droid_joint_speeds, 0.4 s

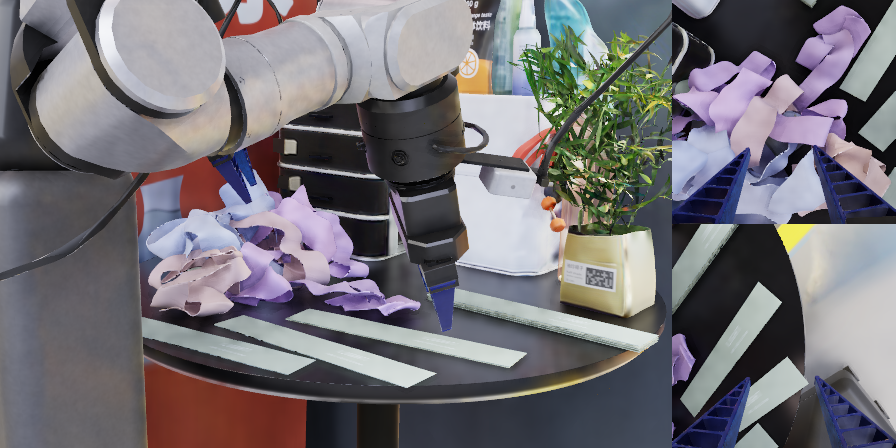R joints 25 -19 -8 -140 -29 82 -47, 223 -285 86, 43 6 -90, -58 -74 -32, 64. L joints -13 22 -30 -139 11 104 93, 306 98 149, 43 -18 -88, -71 -67 -21, 64. Camera -421 -762 329, 71 68 -20, 69 -72 0

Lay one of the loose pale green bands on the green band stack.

[-0.41, 0.07, 0.08, 0.24, 0.17, 0.56, 0.89, 0.38, -0.23, -0.07, -0.49, 0.32, 0.20, 0.04, 0.20, 0.40]
